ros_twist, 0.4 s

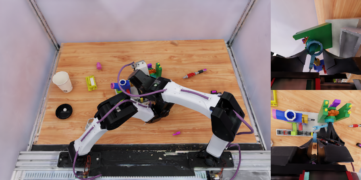R 302 -5 154, 68 16 -71, 32 -94 10, 13. L 379 -50 87, 98 4 -17, -18 23 -96, 59. Camera -179 3 955, 51 4 -86, 1 -100 -4

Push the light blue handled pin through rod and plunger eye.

right_twist: {linear: {x: 0.025, y: 0.010, z: 0.006}, angular: {x: -0.05, y: -0.02, z: -0.02}}
right_gripper: {position: 0.000}
left_twist: {linear: {x: 0.003, y: -0.003, z: 0.009}, angular: {x: 0.02, y: -0.06, z: -0.08}}
left_gripper: {position: 0.018}
